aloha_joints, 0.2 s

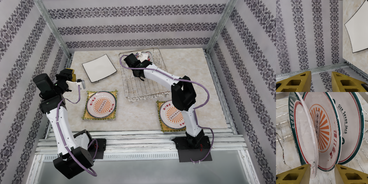R joints 41 122 107 -44 37 45, 447 -26 164, 71 -16 -68, -23 -97 -1, 27. L joints 30 49 52 -23 40 103, 297 341 318, 93 -22 -28, -28 6 -96, 22. Camera -196 -2 939, 51 1 -86, -2 -100 -2
[0.531, 0.860, 0.905, -0.408, 0.691, 1.804, 0.24, 0.724, 2.121, 1.872, -0.763, 0.643, 0.788, 0.29]

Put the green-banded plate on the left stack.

[0.531, 0.860, 0.905, -0.408, 0.691, 1.804, 0.25, 0.695, 2.167, 1.866, -0.652, 0.601, 0.742, 0.21]
